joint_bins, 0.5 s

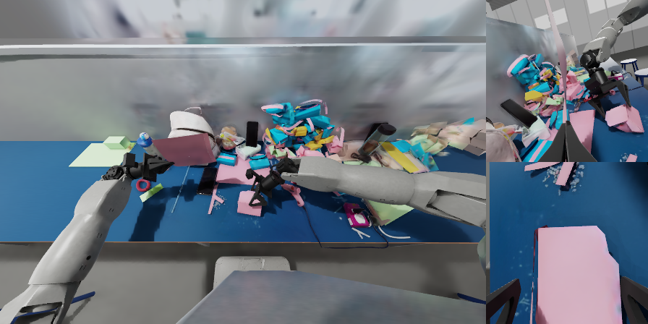R joints -63 -47 93 111 -67 -45 25, 397 18 55, -24 62 -75, 90 -15 -41, 89. L joints -9 48 8 -96 56 -16 82, 463 335 226, 14 -98 17, -95 -18 -27, 1. Torso joints -380. Base. Head 0 54. Camera 159 58 648, 59 0 -81, 0 -100 0

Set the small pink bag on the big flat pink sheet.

131 131 129 126 129 129 125 239 128 128 128 128 128 128 128 0 128 128 128 128 128 128
